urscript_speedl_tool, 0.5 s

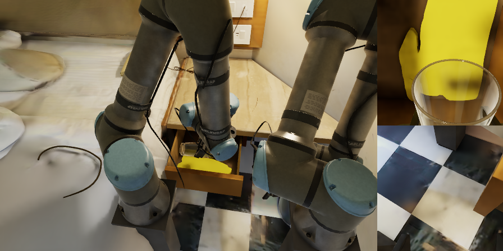R 194 952 502, -45 86 -24, -35 8 93, 88. L -31 886 657, -36 93 7, -18 0 -98, 61. Camera 1023, -6 74 67, 100 8 0

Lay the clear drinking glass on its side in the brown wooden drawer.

speedl(in_tool([0.000, 0.000, 0.000, 0.00, 0.00, 0.00]), a=5) # right
rq_move(0) # right
speedl(in_tool([0.004, 0.000, 0.015, -0.01, -0.02, 0.01]), a=5) # left
rq_move(193) # left
